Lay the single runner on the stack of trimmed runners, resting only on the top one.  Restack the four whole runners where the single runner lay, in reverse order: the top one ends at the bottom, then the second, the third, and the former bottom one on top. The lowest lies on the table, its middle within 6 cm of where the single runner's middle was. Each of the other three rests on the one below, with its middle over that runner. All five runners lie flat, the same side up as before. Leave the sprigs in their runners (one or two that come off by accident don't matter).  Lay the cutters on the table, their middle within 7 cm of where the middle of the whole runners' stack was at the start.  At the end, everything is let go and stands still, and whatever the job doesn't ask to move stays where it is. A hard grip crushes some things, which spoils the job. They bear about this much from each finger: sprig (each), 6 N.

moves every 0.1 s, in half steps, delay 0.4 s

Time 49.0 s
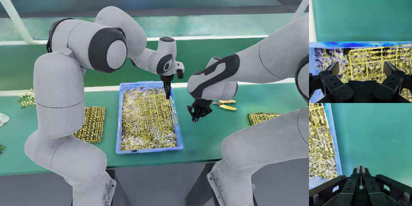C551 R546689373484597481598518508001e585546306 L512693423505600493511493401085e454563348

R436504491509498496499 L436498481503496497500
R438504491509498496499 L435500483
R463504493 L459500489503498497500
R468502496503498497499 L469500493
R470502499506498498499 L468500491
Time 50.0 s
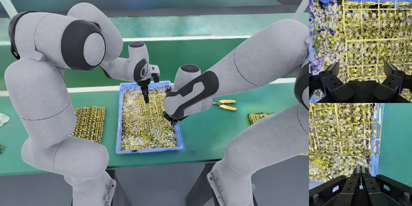C551 R519689368490599493598511515001e579546309 L483693417510599497515495401085e444555338

R490516502 L489514500
R491512499 L491512499
R490512497 L490512497
R489512500502500499499 L490514497502498499500
R492510501 L492508501
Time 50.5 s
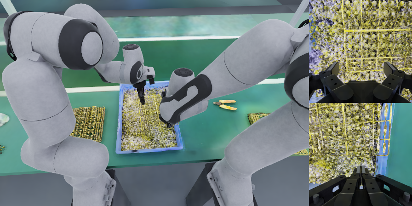C551 R516692368490599495598510515001e575546313 L480696415511599497515495401085e443555338

R496506501 L498504501
hold
hold
hold
hold
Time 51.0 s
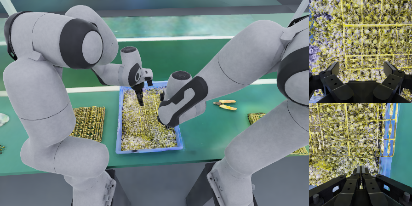C551 R515694367491599495598510515001e573546315 L478698415511599498516496401085e442555339

R501514504497498497499 L500522500499498496500
R504526505493498499499 L501542497496498495500
R503530507495500498499 L501544497
R500522511 L504528499
R497508508 L505504496
R495502509 L504502490
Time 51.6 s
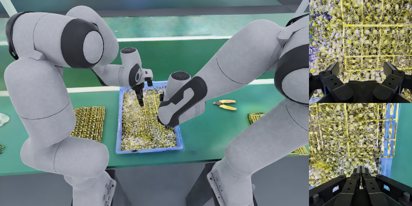C551 R515696367492599493598509516001e572547317 L478702414513599496517494402085e443556341

R496500510 L506502487
R497502508 L506502483
R496502510 L504502483
R494500511 L502502484
R496498510 L503502486
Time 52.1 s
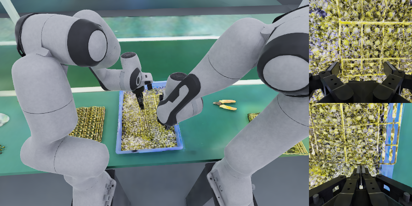C551 R515699370492599493598509516001e568547323 L479705414513599496516494402085e443558344

R496498510 L503502486
R496490510 L505494485
R496482510 L505486485
R496468510499500507499 L506470487496500506500
R496458510498500512499 L506458487494500511500
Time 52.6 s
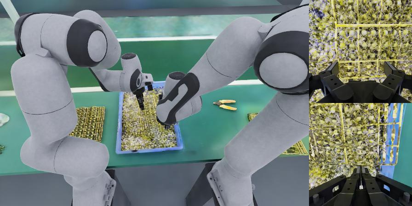C551 R514700370493599492598508516001e568547324 L480705413513599497517495402085e443557343

R496454510497500519499 L506450487490500517500
R495454509497500519499 L505448485489500520500
R493470509499500513499 L504472488492502512500
R493486509 L506492487
R490498508 L503508486
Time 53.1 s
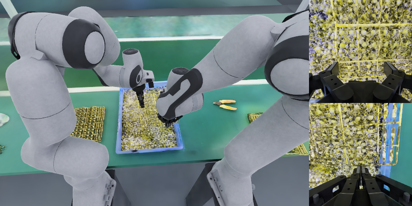C551 R515693371487599489598514515001e572547319 L480697413507600495518493402085e443555339

R491498510 L504504488
R492496512 L507500491
R493496509 L506500489
R493494509 L506500489
R493494509 L506500489
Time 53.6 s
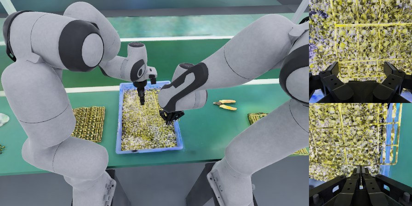C551 R515690371483598488597519516001e576546314 L479693413502600492518492402085e444554336

R493494509 L506500489
R493494509 L506500489
R493494509 L506500489
R493494509 L506500489
R493494509 L506500489
R507492512 L523498493
R521488515 L539494495
R533486519503502501499 L551494499498502501500
R532484520 L551496497
R532486521503504501499 L549498498496504501500
R534488521 L553498498
R538490524 L556498501
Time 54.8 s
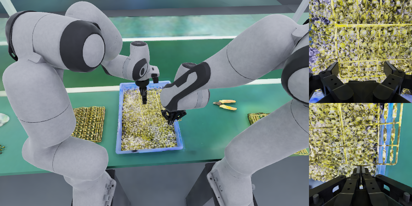C551 R520689371483598488597519515001e577546313 L485692414502600492517492402085e445555337

R538490524503502503499 L558500500498504501500
R540492525 L558502500
R542490524503504503499 L560502499
R542490524 L561502501496504501500
R541490527503502503499 L559500502496504501500
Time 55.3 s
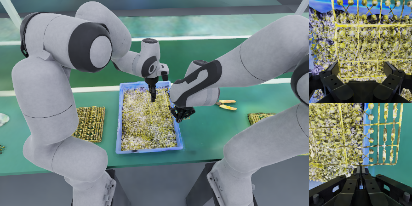C551 R531689374483598488597519512001e581546309 L497691417502600492515492401085e449557341

R541492527503504501499 L559502502496504501500
R541492527 L559502502
R542492524 L561502501498504501500
R542490524505502502499 L561500501
R543492521505504502499 L561500497
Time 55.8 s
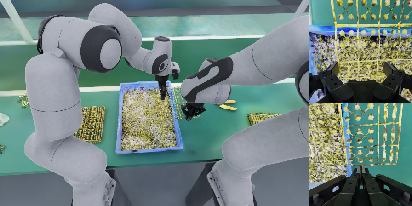C551 R543689377482598488598519509001e584546306 L510691421501600492512492401085e454562346

R542492520 L561500497496504501500
R544492519503502501499 L562500494
R544492519503504501499e494500490 L562498494498504501500
R544498517e492500497 L562504492
R542502513 L560510489498504501500
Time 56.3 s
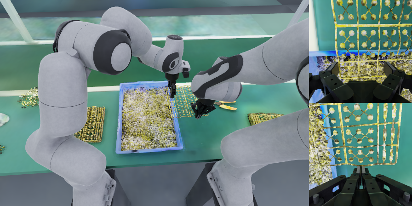C551 R556689380482598489598519507001e585546304 L524692425501600492510492401085e459567350

R529520512504502500499 L548528489
R523536514 L537540489
R509550516 L521550487
R498546516 L513548488
R492526516 L507530491
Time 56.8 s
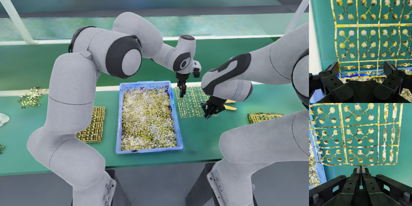C551 R568691380481598489598520505001e584546307 L537694426500600492507492401085e465573354

R492518516 L507522491
R495518515 L508522488
R497524514 L508526488
R496518517 L508524488
R494508517 L507512491
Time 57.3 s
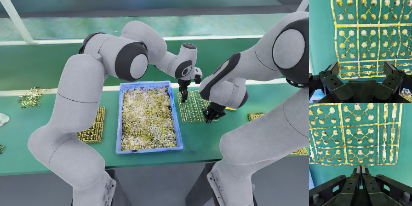C551 R569701380481598489598519504001e582546322 L538704426500600492507492401085e469579358

R493506516 L508510488
R494508513 L508512488
R495510515 L508514488
R493510516 L509514490
R493506516 L509508490
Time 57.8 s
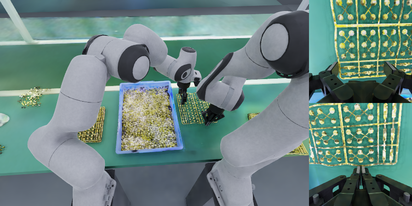C551 R569706380481598489598519504001e580547330 L538709426500600492507492401085e470582359

R493500516 L508504488
R493494516 L506500489
R493494516 L506500489
R495494515 L506500489
R494494513 L508500488
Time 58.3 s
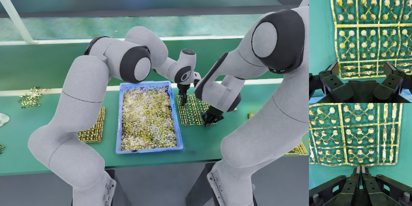C551 R569709380481598489598519504001e578548334 L539712426500600492507492401085e470583360

R494494513 L507500486
R494494513 L507500486
R495494515 L508500488
R495494515 L506500489
R495494515 L506500489
R495494515 L506500487
R494494513 L507500486
R494494513 L507500486
R494500513 L508504488
R495504515 L506510489
R493504516 L506508489
R493500516 L506504489
R495494509 L504498494
R498494501 L502498499
R500494496 L500498504
R503496490 L497498510
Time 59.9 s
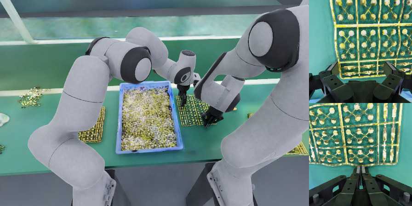C551 R569710380481598489598519505001e577549336 L539713426500600492507492401085e471584360

R503490486 L497490514
R504480488 L494482513
R501456491 L499458507
R500442494 L499440503
R500460496 L497456499
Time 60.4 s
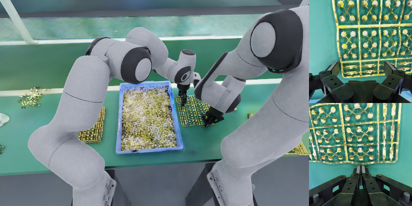C551 R570709379481598490598519505001e578548331 L538713428500600492507492401085e470584360

R502488495 L495488498
R499506496 L497510497
Re509500507
Re515500500 L499494503
Re516500502 L498496501
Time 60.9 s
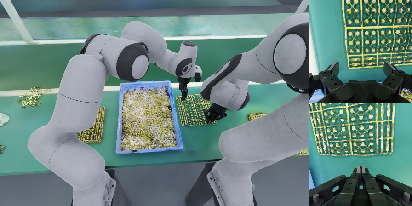C551 R570701378481598490598520505001e581546317 L538704429500600491507491401085e469580359

Re516500502
Re516500502
Re516500502
Re515500505
Re515500505
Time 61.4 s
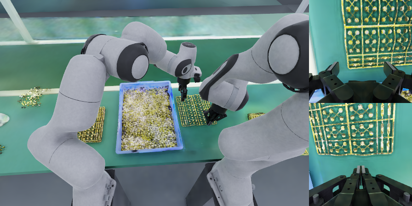C551 R570701378481598491598519505001e579546316 L538704429500600491507491401085e468580359

R495472498 L493472499
R488444498 L488444498
R470434495 L467436492
R452450489498500501499 L450452488
R436482485e499508460 L436484485
R435494489e519500488 L435494488
R431500489497502499499 L434502486
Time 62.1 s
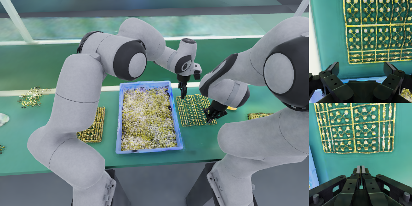C551 R567692378481598491598520505001e574547306 L536695429500600492506492401085e466576356

R433500490 L434502486
R432500491496500501499 L432500486
R429502490 L432500486
R431502489 L432500486
R430500492497500499499 L432502486
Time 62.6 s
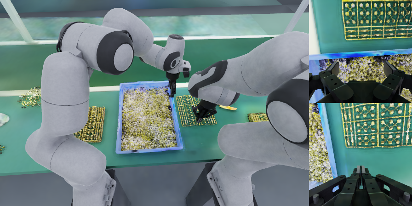C551 R550689374481598489598520504001e570549294 L518693425500600491507491401085e458567351

R431502489 L433500488
R430502492 L433500488
R432502491498500501499 L433500488
R431502489 L432500486
R430502492 L432500486
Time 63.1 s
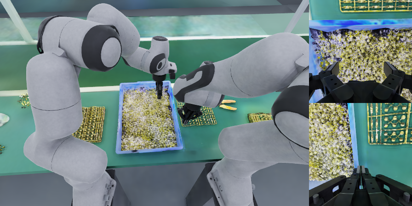C551 R532689371480597486598520504001e570548297 L500693422500600491507491401085e451561346

R430502492498502501499 L432500486
R431502489 L435500488
R430502492498500501499 L433500488
R429502490 L433500488502498499500
R430502492497500499499 L433500488
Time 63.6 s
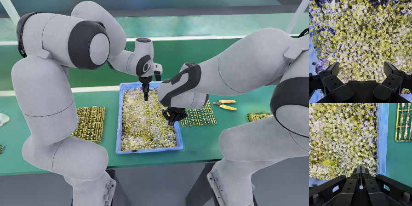C551 R515689368480597485598521504001e568548304 L482693419500600491507491401085e445556341

R432500491496500500499 L434500486
R432502493 L435500488
R431502494 L431500489
R432502491 L431500489
R429502490498502501499 L433500488
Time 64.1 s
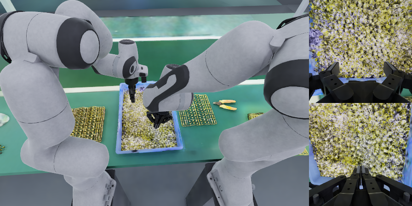C551 R497688364480596482598521504001e566548314 L464693416500600491507491401085e440553336

R430502492 L435500488
R430502492496500501499 L433500488
R430502492 L431500489
R430500492 L433498488
R430502492498500501499 L433500488
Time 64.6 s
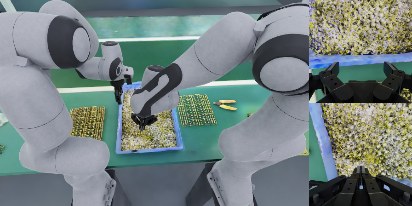C551 R479688361479596481597522503001e563549328 L446693412500600491507491401085e435551332

R430502492 L433500488
R429502494 L431500489
R430502492497500499499 L431500489
R429502490 L431500489500498500500
R431504494497500499499 L430500487
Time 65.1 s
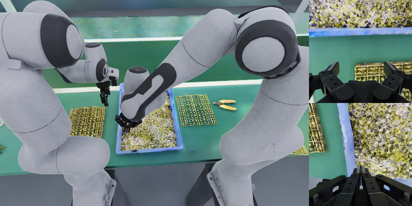C551 R461688358478595479597523504001e558554341 L428693409501600491508491401085e431550329

R431504494 L433500488
R430504492497500499499 L433500488
R431502494 L431500489
R431504494497502499499 L429500490
R431504494498502501499 L429502490
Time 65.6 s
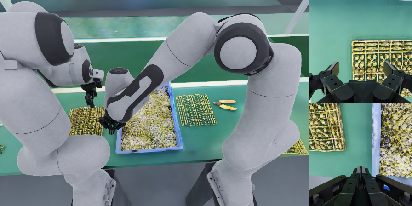C551 R443688355478595477597523503001e549561348 L410693406501600491509491401085e427550328

R430506492498500501499 L431502489
R431506494 L431502489
R458506498 L459502495
R468516500497500499499 L469514497
R472524500 L471522499
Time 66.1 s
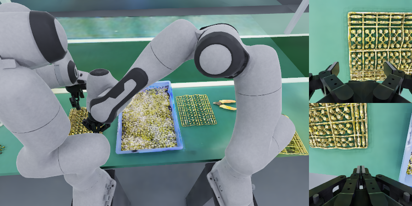C551 R425688352477594475597524503001e539569351 L392693403501600492509492401085e424551329

R461528499 L460526497
R476518499 L474514500
R491516504 L493514503
R498522505 L500520504
R495528504 L496526501
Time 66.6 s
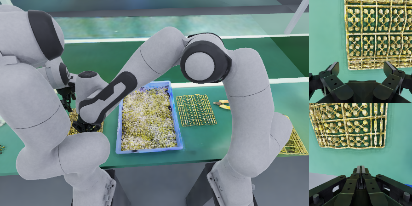C551 R415692350478594473597524503001e532575352 L382697400501600491509491401085e421552332

R492524501 L494520502
R495518504 L494512502
R497516503 L494514502
R494520502 L497516503
R494520502 L497516503
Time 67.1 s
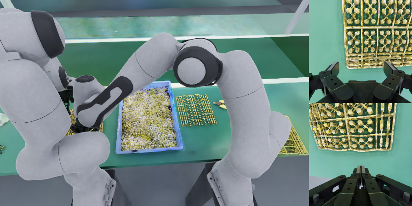C551 R413696350478594473597524503001e529579353 L381701400501600491508491401085e419554336

R495512504 L497508503
R498506505 L497504503
R497502503
R501504502
R501504502
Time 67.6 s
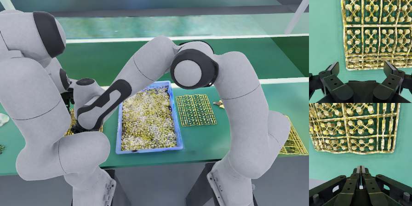C551 R413699350478594473597524503001e527581353 L380704400501600491508491401085e418555338

R501504502
hold
hold
hold
hold
R499520503 L499520496
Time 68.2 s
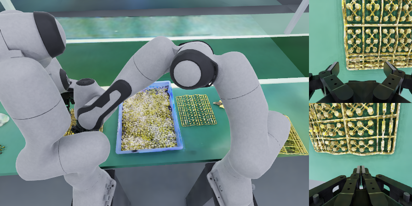C551 R413699350478594474597523503001e527582353 L380704401501600491508491401085e418556339

R499540503 L498540490500498500500
R498540505 L498542490
R498526505 L500526496
R497502510 L503502497
R497500510 L504500490
R496500510 L506498487
R496500510 L506496487
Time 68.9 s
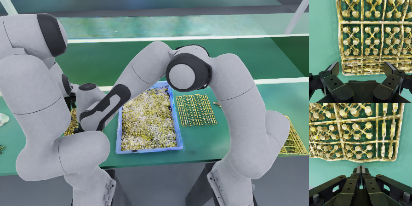C551 R413706351478594474597524502001e525586354 L379711399501600491509491401085e416558343

R496500512 L504498488
R495500515 L505500485
R497500514 L507500484
R497500514 L507500484
R497490514 L507492484
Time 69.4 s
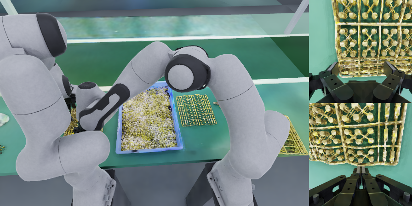C551 R412706353478594473597523502001e524587355 L380711398501600492509492401085e416558343

R497482514 L507484484
R496458512 L508462484
R496442512 L508448484
R499432513 L510440483
R501434513 L508440482
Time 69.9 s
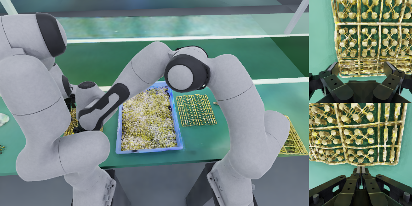C551 R412706353479594473597523503001e525586355 L380709398500600493510493401085e417557340

R500462511 L508468482
R498486512 L508492482
R498504512 L508510484
R495500515 L508506488
R495494515 L508502488
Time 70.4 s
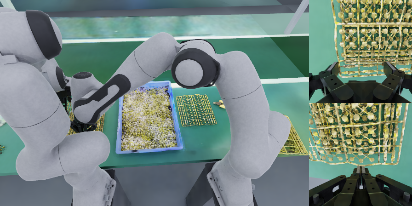C551 R412691353479594473597523503001e528580353 L379695398501600493510493401085e420552331

R497494514 L507502486
R497496514 L507502486
R497496514 L507502486
R497496514 L507502486
R497496514 L507502486
R497496514 L507502486
R497496514 L507502486
R497496514 L507502486
R511488517 L523496488
R527482519 L539488491
R539476523 L553484492
R539478521 L551486488
R539482521 L551492488
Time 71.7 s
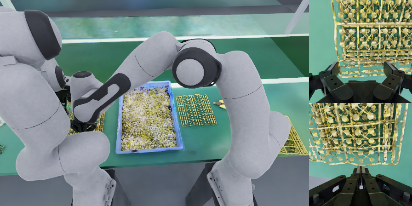C551 R412692353479594473597523503001e530578352 L380696398500600493510493401085e421551329

R541486522 L556492488
R548488524 L561496491
R548490524 L563498490
R551492525 L563502490
R551492525 L563502492
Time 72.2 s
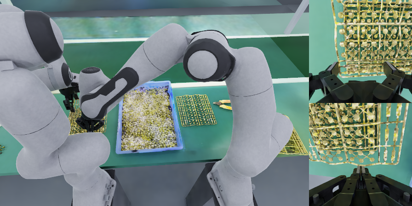C551 R424689355480594473597522503001e537571352 L392692400500600493509493401085e424550326

R551494525 L563502492
R550494523 L565504491
R550494523 L565502491
R550492523 L565502491
R551492525 L563502492
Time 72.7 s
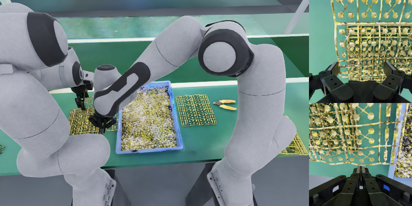C551 R438688358480594473597522503001e545564350 L406692403500600493509493401085e427549324

R548494524 L563502492
R549494525 L563504492
R549494525 L563504492
R551492525 L563504492
R548492524 L563504492496502500500
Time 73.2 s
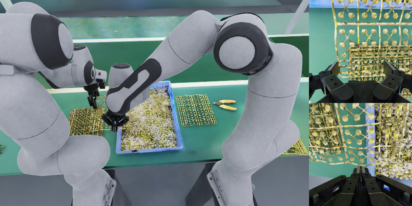C551 R452688360480594472598522503001e553559346 L421692405501600493509493401085e430549325

R548492524 L563504492
R549492525 L563504492
R549492525 L563506492
R549492525 L563504492
R548492524 L563504492
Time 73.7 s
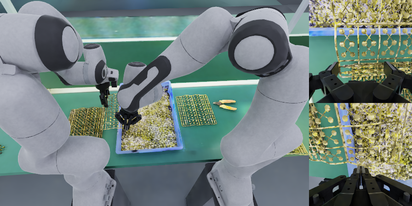C551 R466688362479594472597522503001e559554341 L435691408501600494509494401085e433549326

R549492525 L563504492
R548492524 L563504492
R548492524 L563504492
R549492525 L563504492
R549492525 L563504492
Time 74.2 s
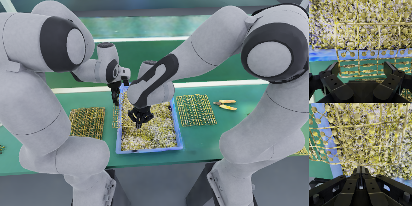C551 R481688365479594472597522503001e563550332 L449691410501600494509494401085e436550328

R549492525503504503499 L563504492
R549492525 L563504492
R549492525 L563504492
R549492525 L562504492
R549492525 L562502492
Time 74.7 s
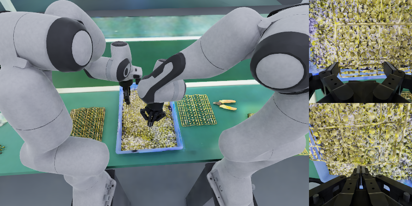C551 R495688367479594472597522502001e566548324 L464691413501600494509494401085e439551332

R549492525 L562502492
R548492524 L563504492
R548492524 L562504492
R546492524 L562502492
R549492525 L562502494
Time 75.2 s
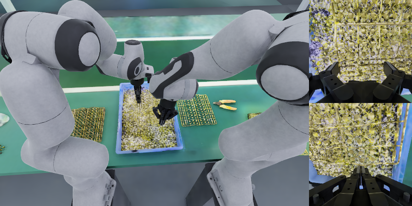C551 R510688370479594472597522502001e568547317 L478691415501600493509493401085e443554336

R549494525 L564502493496502501500
R551492525 L564504493
R548492524 L562502492
R548492524 L562502492
R549494525 L562502492
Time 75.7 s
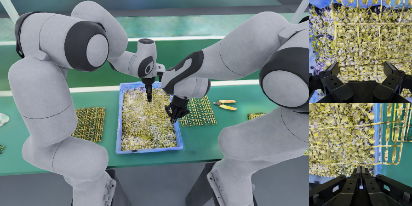C551 R524688372479594472597523501001e570547312 L493692418501600493508493401085e447557340

R549494525 L564502493
R549492525 L564502493
R548492524 L563502492
R550492523 L563502492
R550492523 L563500492
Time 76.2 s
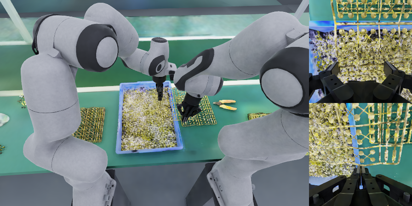C551 R538688375478594472597523501001e571547310 L507692420501600493508493401085e452560345

R549492525 L564500493
R548492524 L564502493499502503500
R548498524 L564506493
R548502524 L563510492
R544516523 L557520492
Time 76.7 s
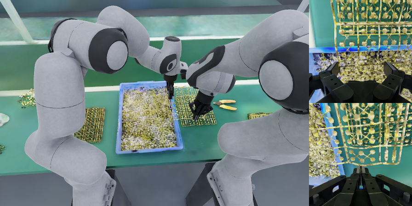C551 R553688377478594472597523501001e572546310 L521692423501600493508493401085e458565349

R540526525 L553530494
R529540523 L544542491
R519540520 L533544491
R506526519 L521530487
R499520518 L514524486
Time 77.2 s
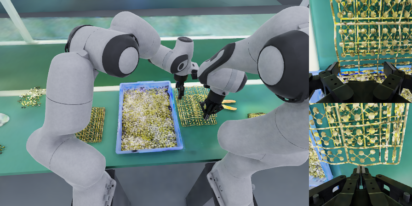C551 R566692379478594472597523501001e574546315 L535696425501600493508493401085e464572354

R496520517 L511522485
R497526514 L511528485
R496520517 L512524487
R496510517 L512512487
R496508517 L509510485
